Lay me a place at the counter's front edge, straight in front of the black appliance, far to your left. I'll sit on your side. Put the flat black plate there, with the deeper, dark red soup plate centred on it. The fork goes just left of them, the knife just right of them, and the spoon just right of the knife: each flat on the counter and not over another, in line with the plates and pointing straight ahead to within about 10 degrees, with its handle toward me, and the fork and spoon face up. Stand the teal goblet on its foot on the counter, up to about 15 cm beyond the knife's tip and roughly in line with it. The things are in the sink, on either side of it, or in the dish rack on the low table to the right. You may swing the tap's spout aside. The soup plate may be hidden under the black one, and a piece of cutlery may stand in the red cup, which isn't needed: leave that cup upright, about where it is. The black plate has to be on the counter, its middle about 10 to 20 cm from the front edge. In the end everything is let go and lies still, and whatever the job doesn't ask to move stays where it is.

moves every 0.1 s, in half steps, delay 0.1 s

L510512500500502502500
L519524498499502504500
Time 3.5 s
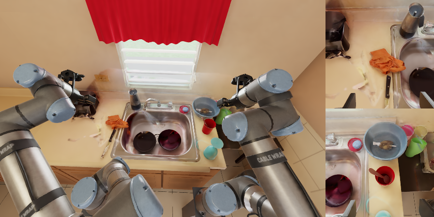C549 R587630365503589546600501493088 L399630371499588547600502497088

L544558497496506509494
L566586496495508515494
L593620494491512521489
L612644492490514525489
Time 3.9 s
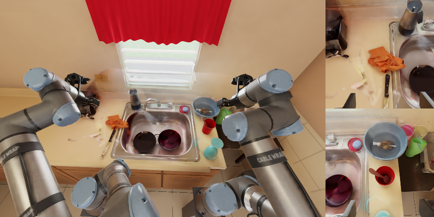C549 R587630365503589546600501493088 L403636371498589546600505495086

L627660491490516528486
L633670491490516528489
L637674491489516530486
L639678490489516530488
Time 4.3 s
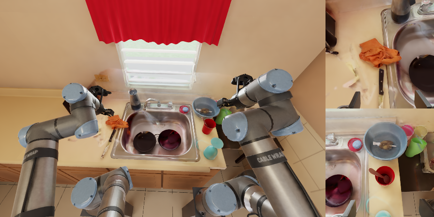C549 R587630365503589546600501493088 L417654370491590542598516488075

L639678490489516530486
L640678488489518530489
L640678488489518530486
L640678486489518530489
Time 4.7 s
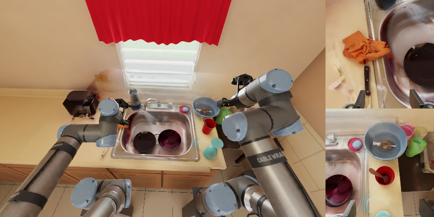C549 R587630365503589546600501493088 L434676370482591538594527480063

L640680486489518530486
L640680486489518530489
L640680488489518530486
L640680488489518530489
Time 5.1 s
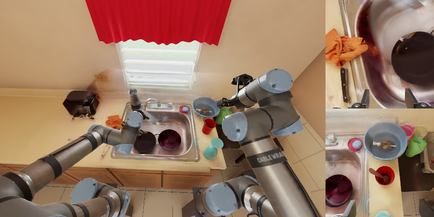C549 R587630365503589546600501493088 L451697369474590536589537472052

L640680488489518530486
L641680490489518530489
L639678490489516530486
L636674489489516530489
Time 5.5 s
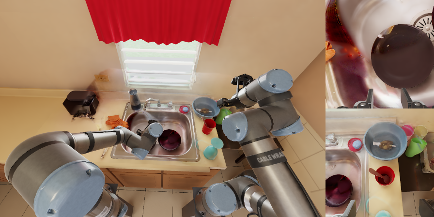C549 R587630365503589546600501493088 L468719367465588533581546464040

L623658490490514526489
L608640491490514525491
L586610492492510519493
L565586494495508515500
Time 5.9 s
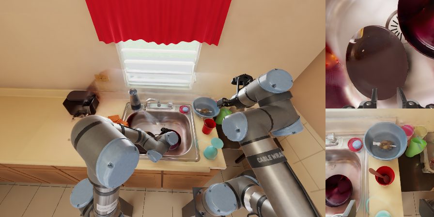C549 R587630365503589546600501493088 L484739366457584532572554456030

L542556497496506509500
L525534497499504506500
L513518499
L506508499
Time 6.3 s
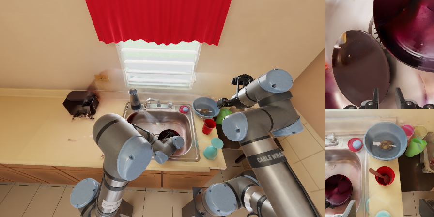C549 R587630365503589546600501493088 L489746366454583531569556454027

L502504500
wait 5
L495514505
L489530512
L474558523
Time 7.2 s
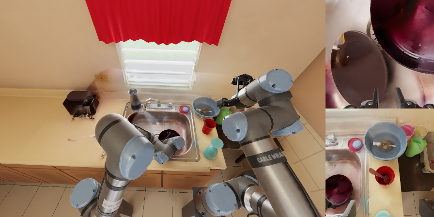C549 R587630365503589546600501493088 L489747366454583532568556453027

L462582535
L460582532
L461574528
L471552520500500500474
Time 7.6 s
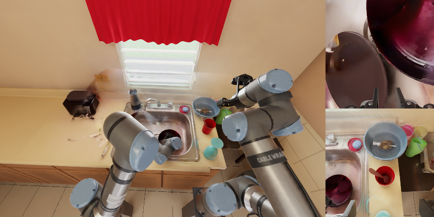C549 R587630365503589546600501493088 L486755370454583532568556453027

L479534512500500500474
L486518507500500500474
L491510502
L494506501500498500484
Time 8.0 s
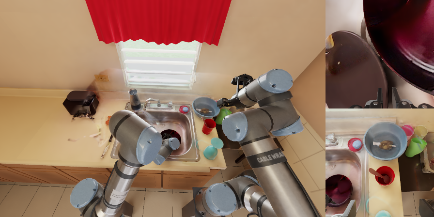C549 R587630365503589546600501493088 L483760372454583532568556453010

L496504499
L496486499
L498468498
L498434498
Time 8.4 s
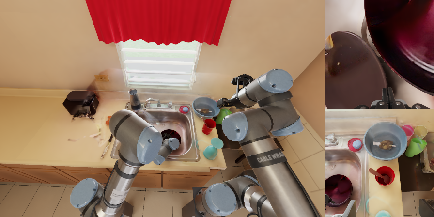C549 R587630365503589546600501493088 L483760372454583532569556454004

L500402500
L500400500
L500408500
L498434500
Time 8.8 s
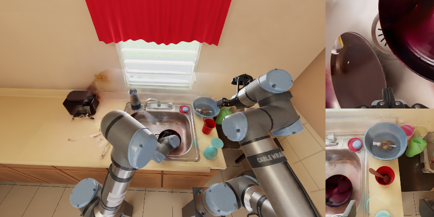C549 R587630365503589546600501493088 L483751372454583532569556454003

L498458500
L498476500
L498486500
L500492500
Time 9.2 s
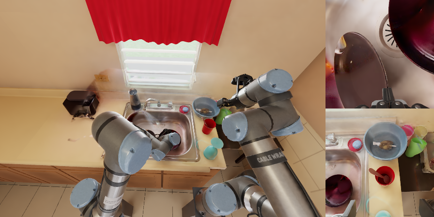C549 R587630365503589546600501493088 L483745372454583532569556454003

L500494500
hold
hold
hold
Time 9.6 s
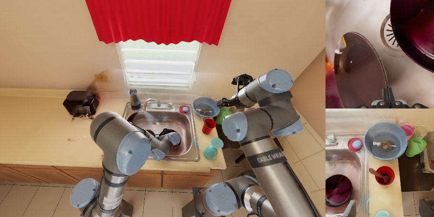C549 R587630365503589546600501493088 L483744372454583532569556454003

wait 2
L497486495
L494470490
L482426478500498502497
L472388467500496502497
L450350458499490504497
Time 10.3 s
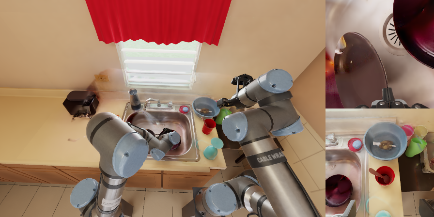C549 R587630365503589546600501493088 L482740371454583532569556454003

L429322451499486504497
L394318450501478506498
L367320452500472508498
L334342461502464511497
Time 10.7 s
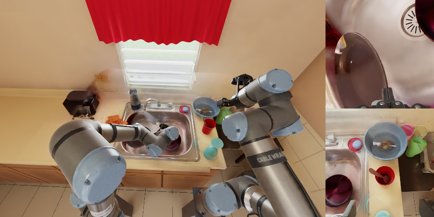C549 R587630365503589546600501493088 L474720366451582529571557458003

L310364468502458511498
L290396478501454513497
L275422487503450513498
L268446494503448515497
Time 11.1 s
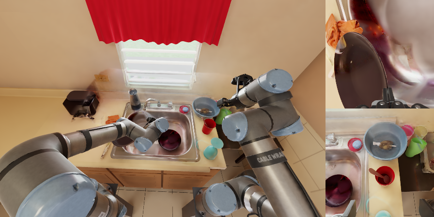C549 R587630365503589546600501493088 L453703362443580521574560470003

L263460499503448515498
L260474502501450515497
L259484504501450513497
L259494506501454513497
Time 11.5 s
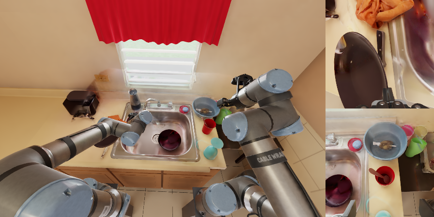C549 R587630365503589546600501493088 L425698362435576508575565487003

L259502508502456511497
L258512510502462511497
L258520510502464511497
L260532512500470508497
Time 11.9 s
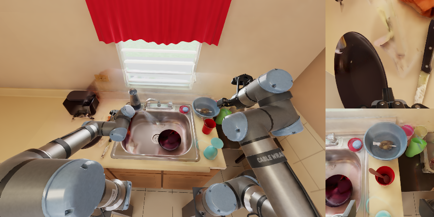C549 R587630365503589546600501493088 L396697364432573497573568502003

L262540513500474508498
L263550515499478506497
L265558516499480506498
L292576513499484504497
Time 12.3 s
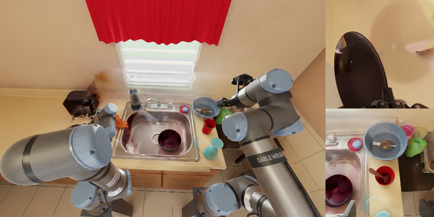C549 R587630365503589546600501493088 L367702367430571489570571510003

L317592513499488504497
L369602508500492502498
L413606505
L451590501
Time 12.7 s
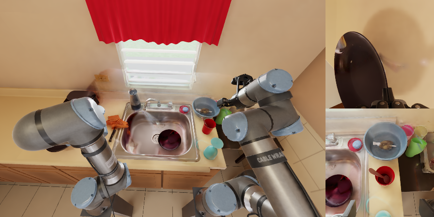C549 R587630365503589546600501493088 L345712368430570485568572514003

L475574501
L490550500
L496532499
L498518500500500500515
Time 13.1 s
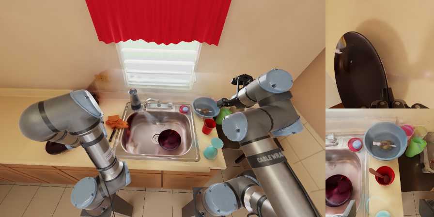C549 R587630365503589546600501493088 L341721369430570484568572515003

L498510500500500500515
L500506500500500500515
L500504498500500500515
L500502498500500500508
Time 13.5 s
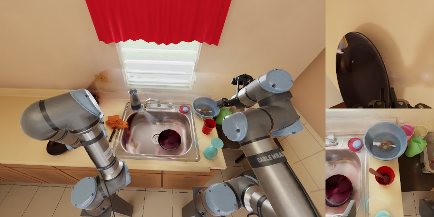C549 R587630365503589546600501493088 L340723369430570484568572515014

hold
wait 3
L512488503
L521478507
L539444511
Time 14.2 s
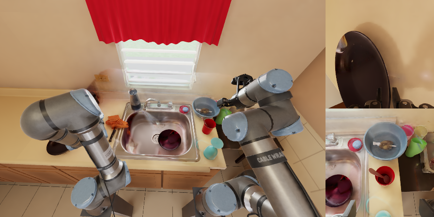C549 R587630365503589546600501493088 L341723368430570484568572515018

L554412514
L563384512501502496500
L568364507500506490500
L597378499502514472508
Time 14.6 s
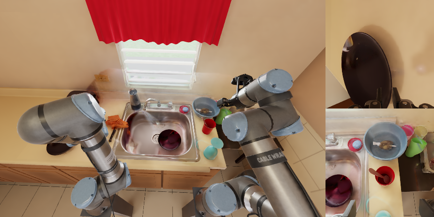C549 R587630365503589546600501493088 L346714370430570484569571515018

L627398491502520453508
L664426481503528433515
L694448475504534419515
L709462470504538409518
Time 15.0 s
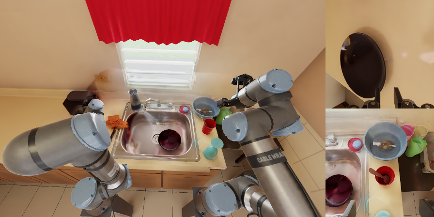C549 R587630365503589546600501493088 L360702369442581489581558509024

L718468468505540405514
L701472471505536413515
L682476473505532421512
L642480480505526440510
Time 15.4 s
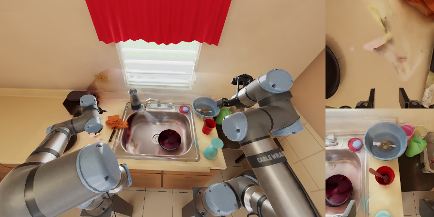C549 R587630365503589546600501493088 L385698365476597497597524496038

L610484485504520454507
L570488491503512470500
L542490495502508482500
L521494497500504490500
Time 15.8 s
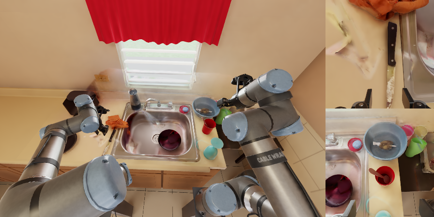C549 R587630365503589546600501493088 L399696363497600500599503487046

L510496500
L504496501
hold
hold
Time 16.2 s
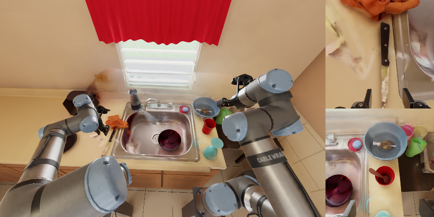C549 R587630365503589546600501493088 L401696363500600500599500486047

hold
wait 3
L501516506
L503532513
L507574532500500500495
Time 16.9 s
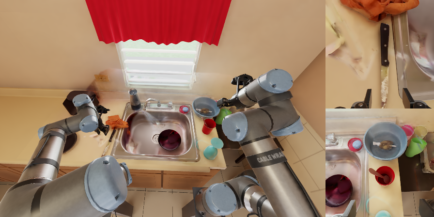C549 R587630365503589546600501493088 L401696364500600500599500486047

L512610548500500500495
L513640560500500500491
L514658565500500500491
L513648554500500500493
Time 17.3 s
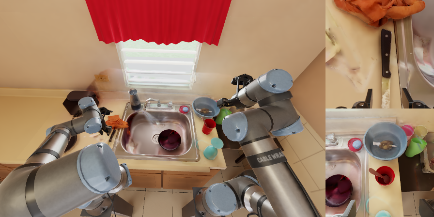C549 R587630365503589546600501493088 L402707369500600500599500486043

L512634539
L509604523
L508580512
L505554505
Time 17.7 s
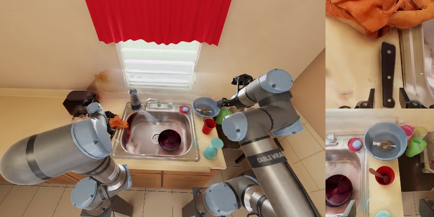C549 R587630365503589546600501493088 L403723374500600500599500486037

L504532501
L502518498500500500463
L502510498500500500463
L502506498500500500463
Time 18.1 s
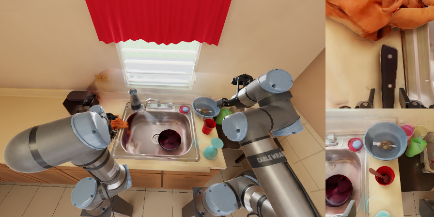C549 R587630365503589546600501493088 L403728375500600500599500486037

L502504498
L502504498500500500473
L502502498500500500478
L502486498500500500478
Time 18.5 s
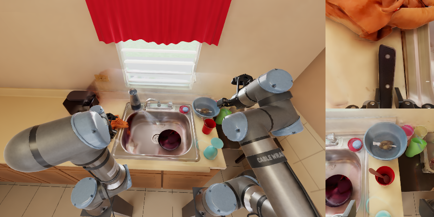C549 R587630365503589546600501493088 L403728375500600500599500486023

L503468497500500500478
L501434496
L500402500
L500400502
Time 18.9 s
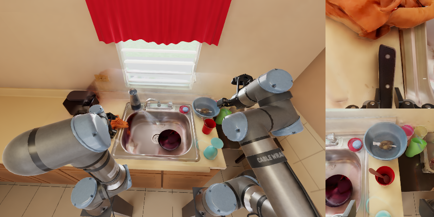C549 R587630365503589546600501493088 L403725374500600500599500486023

L500406502
L500432502
L500456502
L500474500
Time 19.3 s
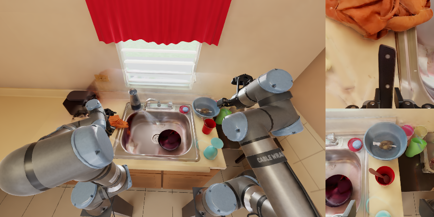C549 R587630365503589546600501493088 L403715375500600500599500486023

L500486500
L500492500
L498494502
L498496502
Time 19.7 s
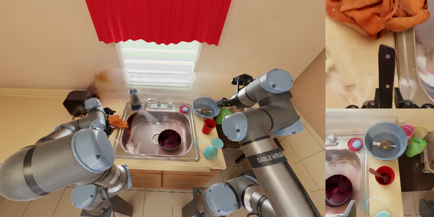C549 R587630365503589546600501493088 L403713374500600500599500486023

hold
hold
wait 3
L497500497500510500490
L491500494500518500490
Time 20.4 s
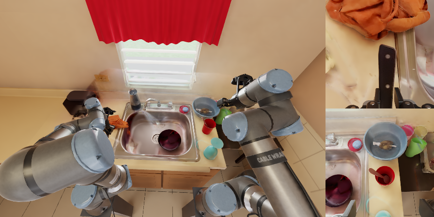C549 R587630365503589546600501493088 L403712375500600500599500486023

L478502487500542500490
L467502481500562500490
L455504474498586500490
L443504469498604500490
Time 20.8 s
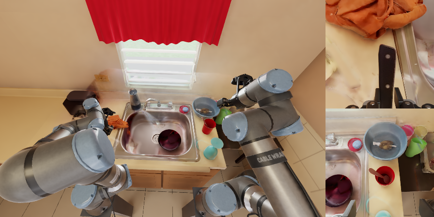C549 R587630365503589546600501493088 L401712374500600501596500471023

L438504466498616500490
L434504463500622500490
L432504463500624500490
L431504462500626500490
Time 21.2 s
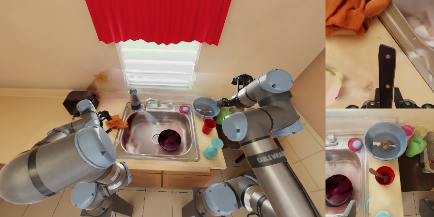C549 R587630365503589546600501493088 L394713370500600500573500432023

L431504462500626500490
L431504462500628500490
L431504462500628500490
L431504462500628500490
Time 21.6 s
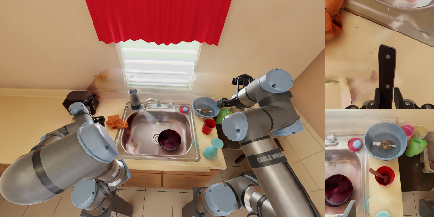C549 R587630365503589546600501493088 L385713366500600500529500404023

L431504462500628500490
L432504463500628500490
L432504464500626500490
L432504464500626500490
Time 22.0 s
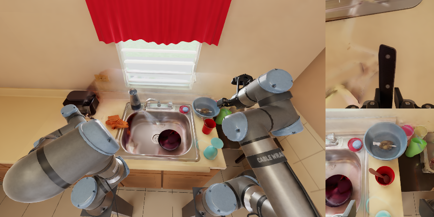C549 R587630365503589546600501493088 L377713361500600500476500403023

L430504464500626500490
L431504462500628500490
L431504462500628500490
L431506462500628500490
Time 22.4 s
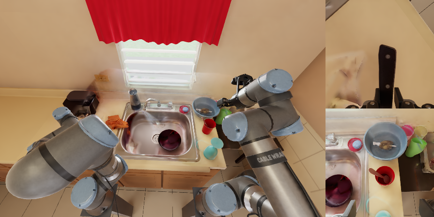C549 R587630365503589546600501493088 L368713357500600500430500429023

L434508465500622500490
L438508466500616500490
L447526472500598500490
L454544476500584500490
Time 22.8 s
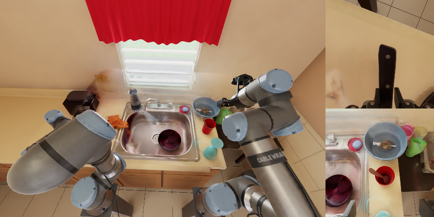C549 R587630365503589546600501493088 L360714353500600500404500473023

L469566483500558500490
L480584487500538500490
L489578494500522500490
L497568497500512500490
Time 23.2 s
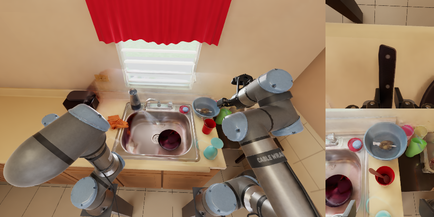C549 R587630365503589546600501493088 L355721350500600500400500500023

L500546498
L502530498
L502518498500500500514
L502510498500500500511
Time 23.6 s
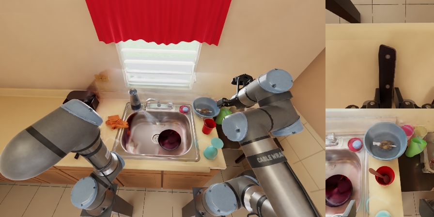C549 R587630365503589546600501493088 L355727350500600500400500504023

L502506498500500500511
L502504500500500500511
L502504500500500500510
L500502500
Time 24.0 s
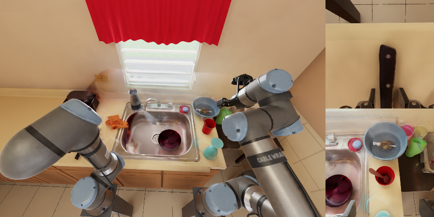C549 R587630365503589546600501493088 L355728350500600500400500504035

hold
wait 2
L500482500
L500466500
L502430500
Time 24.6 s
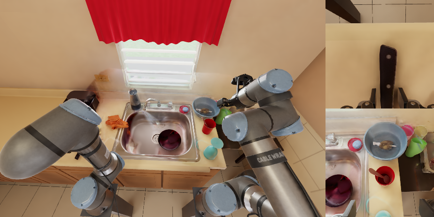C549 R587630365503589546600501493088 L355728350500600500400500504034

L503400503
L525406508500500498500
L544420514
L587464525499500496500
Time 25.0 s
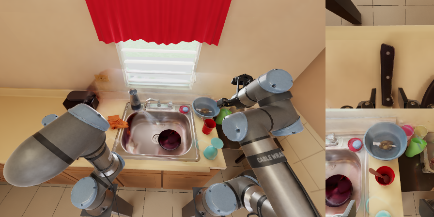C549 R587630365503589546600501493088 L356719350500600500400500504034

L621502535499500494500
L658530547499500494500
L687546554500500492500
L706542560500500492500
